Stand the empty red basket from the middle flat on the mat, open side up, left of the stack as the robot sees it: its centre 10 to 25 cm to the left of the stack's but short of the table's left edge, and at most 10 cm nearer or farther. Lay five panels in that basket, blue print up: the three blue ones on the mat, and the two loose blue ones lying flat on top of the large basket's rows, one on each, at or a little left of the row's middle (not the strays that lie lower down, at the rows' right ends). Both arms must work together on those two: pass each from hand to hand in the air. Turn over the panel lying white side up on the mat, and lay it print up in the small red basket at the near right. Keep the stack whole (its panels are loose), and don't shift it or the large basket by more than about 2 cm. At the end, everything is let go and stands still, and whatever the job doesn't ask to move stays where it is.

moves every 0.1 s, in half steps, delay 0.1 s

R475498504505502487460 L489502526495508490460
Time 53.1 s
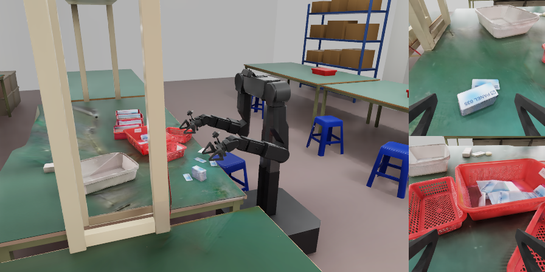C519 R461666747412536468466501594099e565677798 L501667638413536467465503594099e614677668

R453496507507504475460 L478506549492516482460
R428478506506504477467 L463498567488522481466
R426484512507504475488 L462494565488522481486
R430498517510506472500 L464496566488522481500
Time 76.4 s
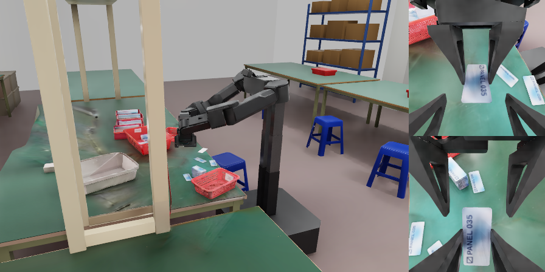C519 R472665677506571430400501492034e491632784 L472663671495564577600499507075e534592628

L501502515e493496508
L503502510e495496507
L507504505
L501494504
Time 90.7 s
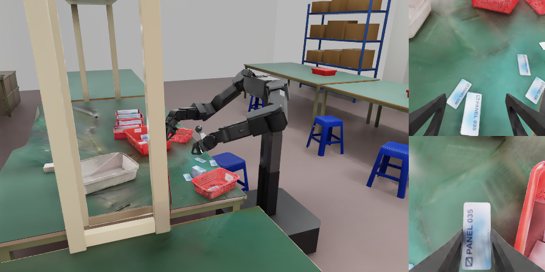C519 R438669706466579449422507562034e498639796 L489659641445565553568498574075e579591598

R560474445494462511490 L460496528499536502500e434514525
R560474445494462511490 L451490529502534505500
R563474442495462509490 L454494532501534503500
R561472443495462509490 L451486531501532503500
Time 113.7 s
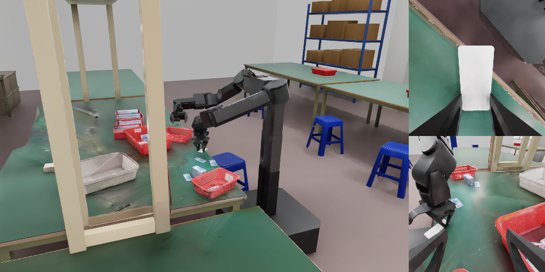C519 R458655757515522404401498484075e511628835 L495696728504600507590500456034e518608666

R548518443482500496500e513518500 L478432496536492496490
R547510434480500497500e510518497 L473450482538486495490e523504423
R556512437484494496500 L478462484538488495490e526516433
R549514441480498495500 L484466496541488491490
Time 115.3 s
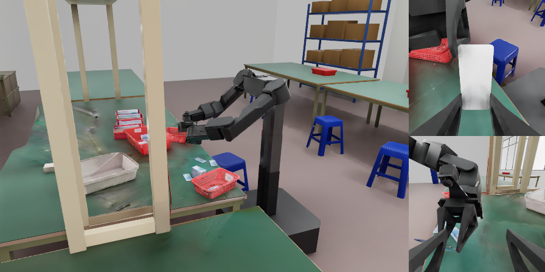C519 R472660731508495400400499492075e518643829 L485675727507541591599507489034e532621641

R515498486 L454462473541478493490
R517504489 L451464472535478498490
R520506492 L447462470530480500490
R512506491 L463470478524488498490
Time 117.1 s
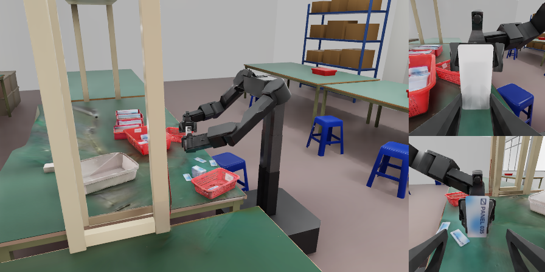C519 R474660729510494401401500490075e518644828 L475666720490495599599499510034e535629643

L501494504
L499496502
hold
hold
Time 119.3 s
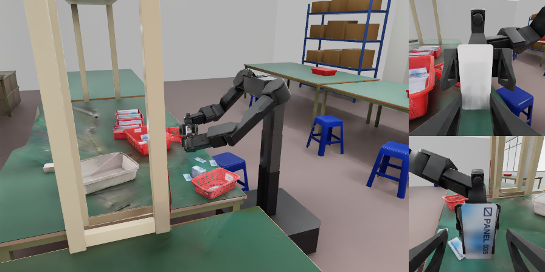C519 R475660719509493401400501491075e518648822 L475665721490494599600499510034e535629644

R497498501
R497498501
R497498501
R497498501
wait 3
R498500499500500500460
R500500500500500500460
R497500501500500500465
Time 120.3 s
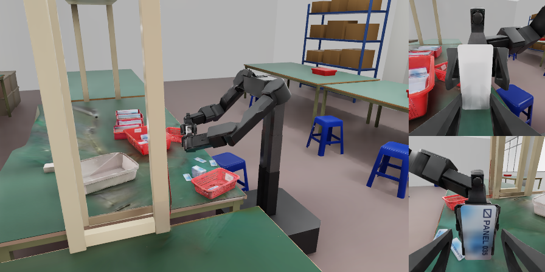C519 R475659719509493401400500491052e517648822 L475665721490494599600499510034e535629644

R499502502500500500486
R500502500500500500493
R502500501500500500493
R500500500500500500493
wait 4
R501500503 L501500498500500500524
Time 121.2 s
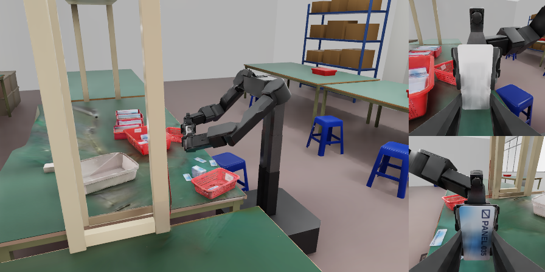C519 R475659719509493401400500491034e517648822 L475665721490494599600499509034e535629644

L501500496500500500524
R498502506 L504504472499498497518
R499504508 L507506445497498497500
R496506530503502499490 L511516434482492491500
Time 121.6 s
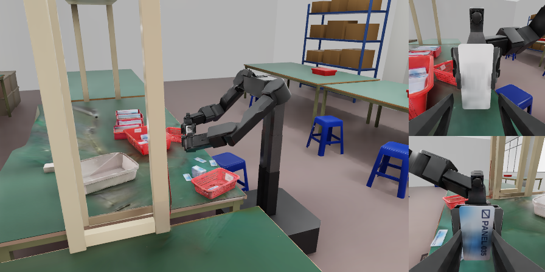C519 R475659719509492401400500491034e517647823 L476665720491493599600498509057e536628642

R493508550505502498490 L513528435466488488500
R479510569518506498490 L519512452472488488500
R474514573525510496490 L525516471471490487500
R478516567529512497490 L528518480471490485500
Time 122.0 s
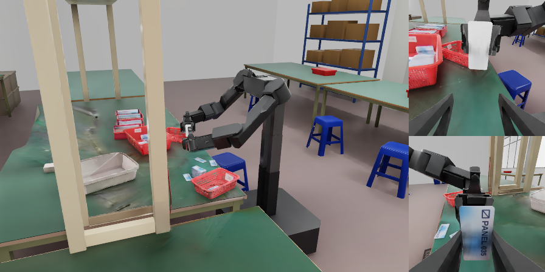C519 R474659725509496400400502491034e518644827 L477669710484513598598493517057e541627633

R481512559531512496490 L531522479469490485500
R489512555534508495490 L533526478467490484500
R486512557533508497490 L537528479467492484500
R482508557531508496490 L535524481469492485500e527494472
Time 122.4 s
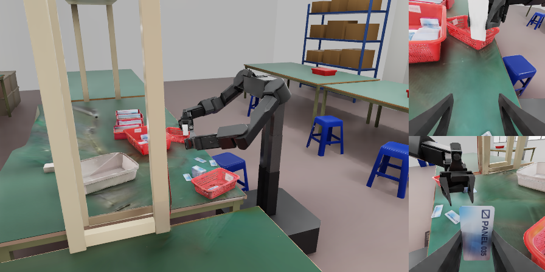C519 R468663739499521402400507502034e519635837 L480673706477540589594488530057e548626625

R480502555530508498490 L533522480469492485500e523494476
R477500553532510499490 L528516480469492485500
R479500554530510498490 L530520481469490485500
R480500555530508498490 L530524481467490484500
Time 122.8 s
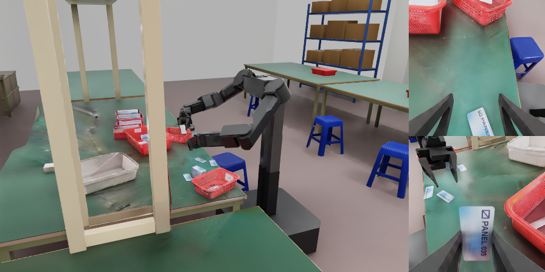C519 R463666750493543410401508512034e519626843 L483678702475562575590486541057e551624621

R479502554530508498490 L529518479469492485500
R477500553530508498490 L525516479469492485500
R477500553531510496490 L525518477467490484500
R476502555530510498490 L526522480467490484500
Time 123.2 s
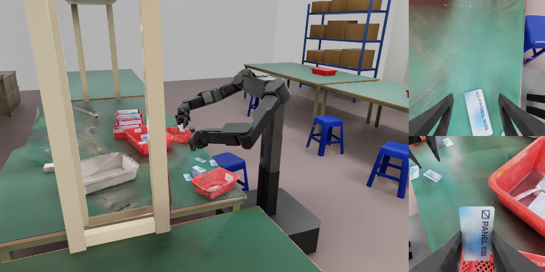C519 R459668761489563423402508520034e518619847 L487682699478580556584487552057e551622620

R478500556530510498490 L527522484469492485500e494502504
R478502556531510496490 L524522487469492485500e490506511
R476500555531510496490e499484504 L519522494469492485500
R475500551529510497490e497490501 L517522500471494485500
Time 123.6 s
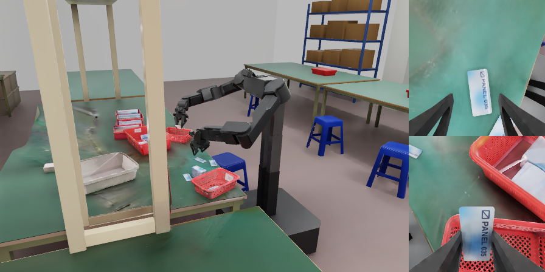C519 R455670772487580441404505528034e517614848 L490686693484593534577490563057e550622621

R477500545522510499490 L516524502474496489500
R476498538517510500490 L510518497477496492500
R484498528511508500490 L505508498487498495500
R486502527511506500490 L503510499491500497500
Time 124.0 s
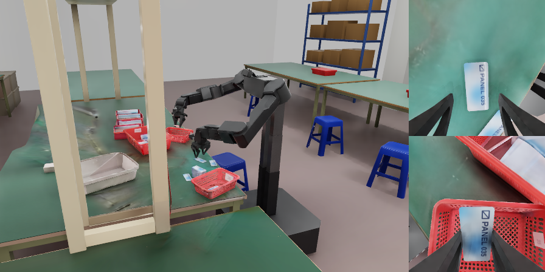C519 R451670779485587453406502533034e517613848 L493690693490598519573494568057e546623625

R489504530513506498490 L502512494487498495500
R485500529511506500490 L501514496487498495500
R489500526511504500490 L497514497488498498500
R488502528511506500490 L497514490486498497500
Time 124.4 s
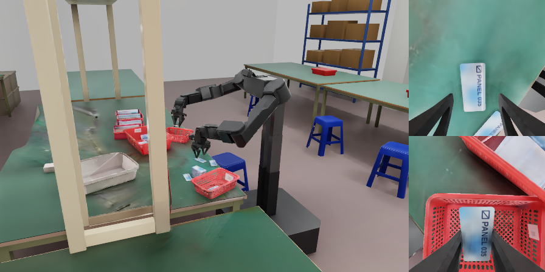C519 R450671782485590459406501535034e516612848 L493691694493599514572496569057e544623628

R488502528511506500490 L498514489487498495500e478480513
R488502528511506500490 L496512492489498496500e476478515
R490500522508504501490 L497508490491498497500
R492500516 L501508492
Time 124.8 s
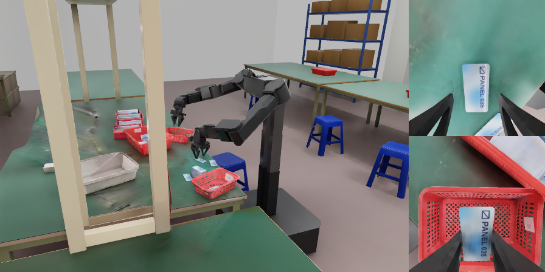C519 R449671784485592464407500536034e515612847 L493692694494600507572499570057e541621630

R493500513 L505508493
R493500513 L503508492
R496500511 L503508492
R496500511 L503508492
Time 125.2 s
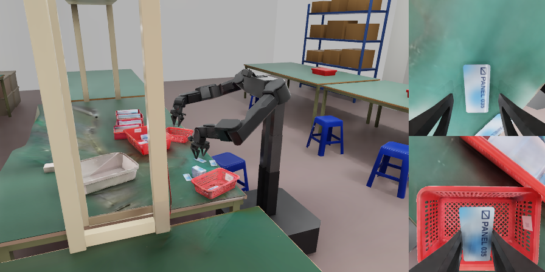C519 R449671785485592465407499537034e515612847 L493693694495600506571500570057e540621630

R497500509 L502504494
R497498509
R499500504
hold
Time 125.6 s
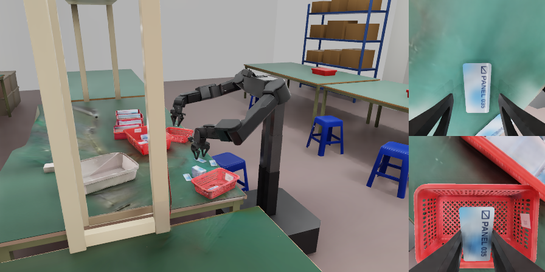C519 R448671786485593466407498537034e515611848 L493693693495600505571500570057e540620630

hold
hold
R500522500 L500504500
R501544498 L501508503
R507562498 L502510505
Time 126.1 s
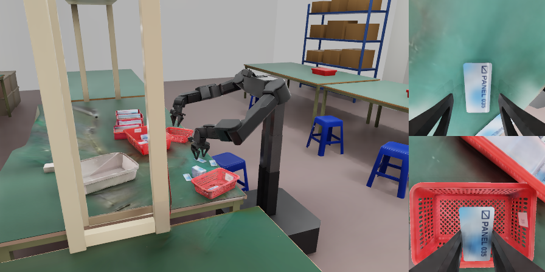C519 R447672787482593467408496538034e515612848 L493693693495600505571500571057e540620630

R513570494 L503512510
R517554487498498493490 L503510510e489492507
R515546486 L502516507e490492509
R510542489 L502518501
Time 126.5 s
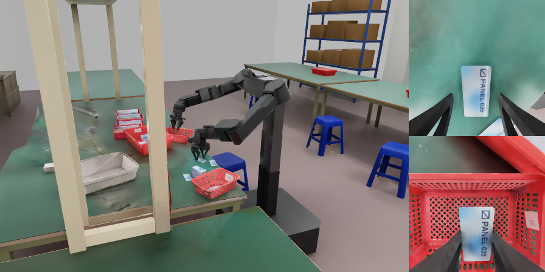C519 R447680788482593467408496539034e515614846 L494695693496600505571499571057e539620631

R514550490 L496516501
R515540486 L501512504
R513532488 L504508506
R510530491 L502506505
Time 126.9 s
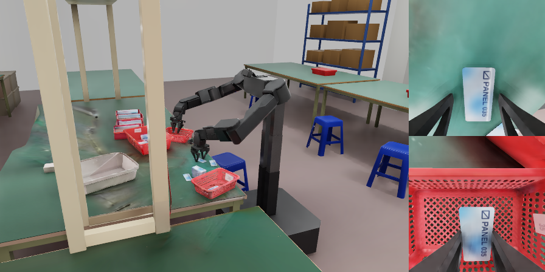C519 R447685788482593467408496539034e515616845 L493697693496600505570500571057e538620632

R512534490 L502506505
R515534488 L502508505
R515532486 L502508505
R515530488 L502508505e494496506
